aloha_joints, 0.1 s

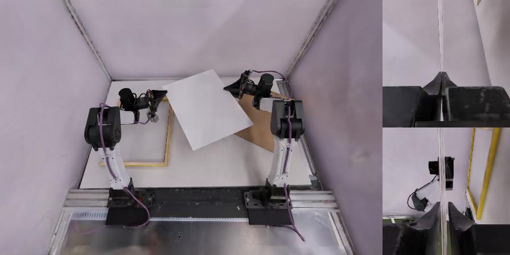R joints -2 133 86 47 -74 91, 504 -146 184, 31 95 0, -1 0 -100, 12. L joints 2 121 62 60 80 89, 479 165 186, 22 -97 1, 1 -1 -100, 1. Camera -120 10 856, 51 3 -86, 1 -100 -3
[0.043, 2.104, 1.086, 1.042, 1.389, 1.549, 0.01, -0.040, 2.327, 1.509, 0.819, -1.283, 1.590, 0.14]

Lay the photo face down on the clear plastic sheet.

[0.043, 2.104, 1.086, 1.042, 1.389, 1.548, 0.00, -0.040, 2.323, 1.510, 0.820, -1.283, 1.590, 0.00]
